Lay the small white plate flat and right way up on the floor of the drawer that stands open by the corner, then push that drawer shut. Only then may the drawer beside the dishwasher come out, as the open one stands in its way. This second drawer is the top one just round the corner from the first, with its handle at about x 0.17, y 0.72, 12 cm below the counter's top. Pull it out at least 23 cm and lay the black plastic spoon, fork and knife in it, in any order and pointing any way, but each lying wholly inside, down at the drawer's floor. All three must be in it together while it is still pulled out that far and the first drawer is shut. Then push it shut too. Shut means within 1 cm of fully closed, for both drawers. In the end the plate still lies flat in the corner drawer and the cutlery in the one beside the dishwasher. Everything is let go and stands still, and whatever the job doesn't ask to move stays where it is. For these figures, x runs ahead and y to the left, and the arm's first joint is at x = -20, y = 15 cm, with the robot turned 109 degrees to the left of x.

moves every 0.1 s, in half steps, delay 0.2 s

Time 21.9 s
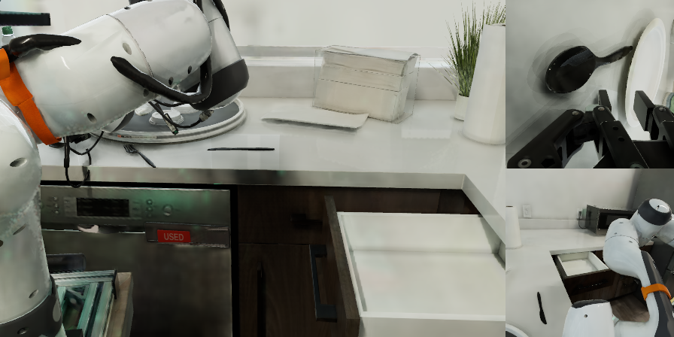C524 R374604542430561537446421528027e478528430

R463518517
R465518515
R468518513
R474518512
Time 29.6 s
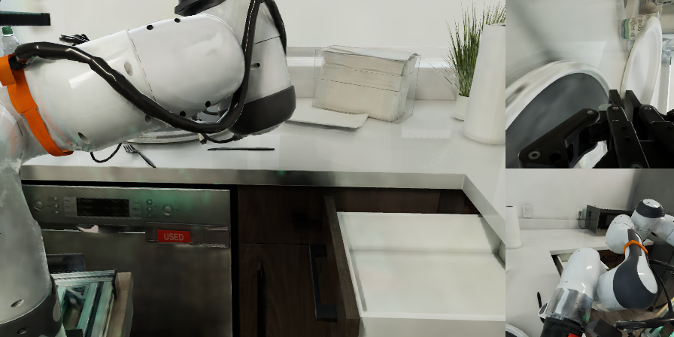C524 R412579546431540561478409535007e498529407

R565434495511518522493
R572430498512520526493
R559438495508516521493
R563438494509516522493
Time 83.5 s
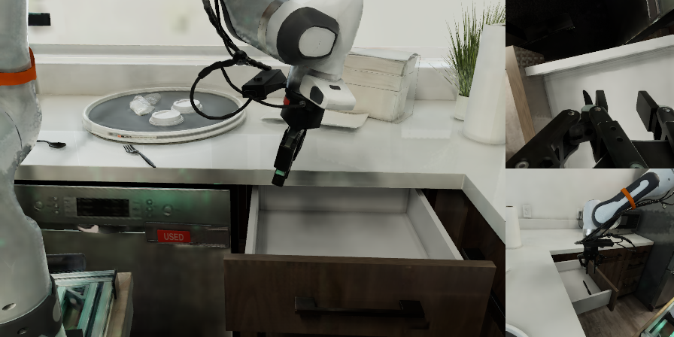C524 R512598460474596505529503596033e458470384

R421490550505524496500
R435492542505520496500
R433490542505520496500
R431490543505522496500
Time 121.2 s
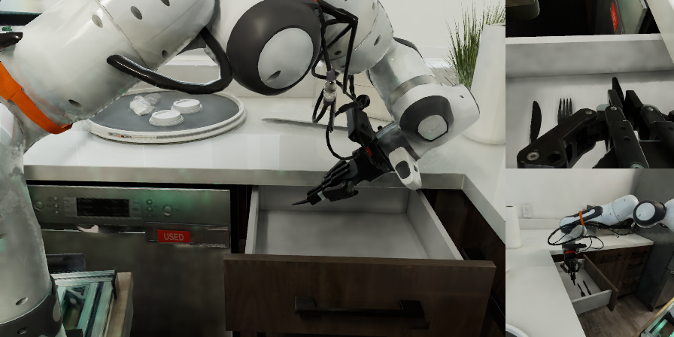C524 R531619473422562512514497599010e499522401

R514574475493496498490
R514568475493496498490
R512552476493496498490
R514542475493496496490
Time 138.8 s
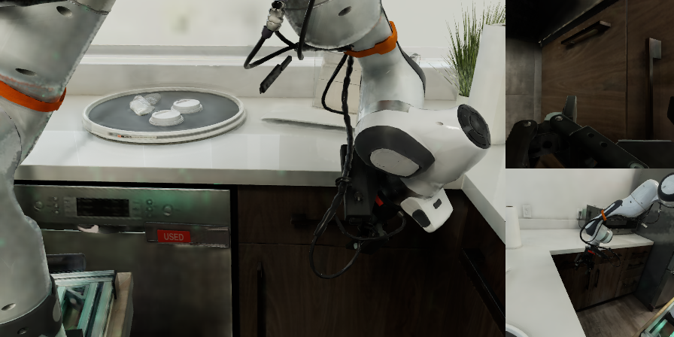C524 R547622455465578552504445584084e489492381

hold
hold
hold
hold
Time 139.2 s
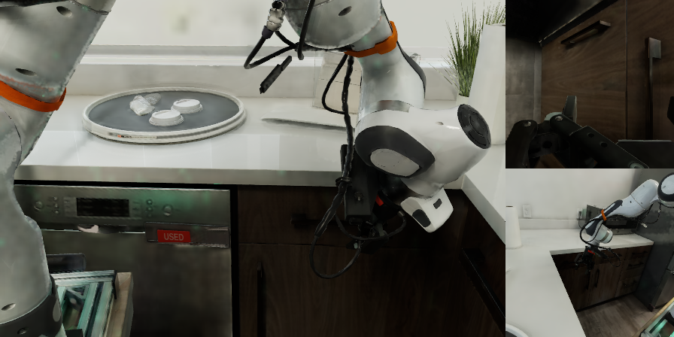C524 R547622455465578552504445584084e489492381

hold
hold
hold
hold
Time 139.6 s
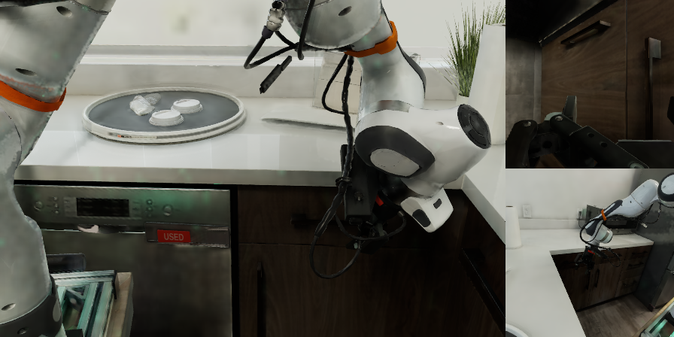C524 R547622455465578552504445584084e489492381

hold
hold
hold
hold
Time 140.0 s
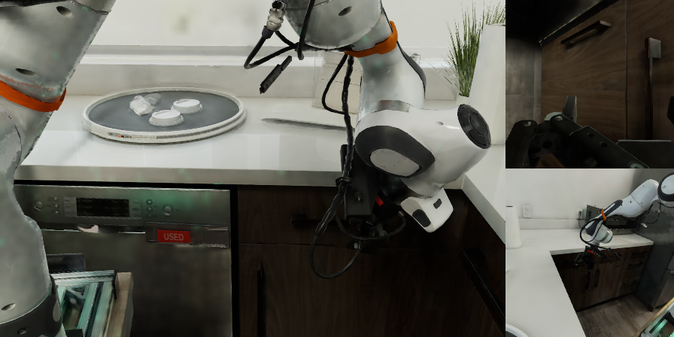C524 R547622455465578552504445584084e489492381

done
